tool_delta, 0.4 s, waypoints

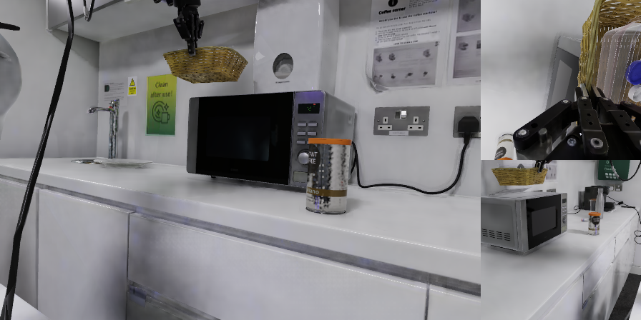R -148 -262 891, 12 95 28, 36 -30 88, 8. Camera 116, 0 5 100, 100 -5 0

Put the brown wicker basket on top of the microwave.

R425521524499496514492
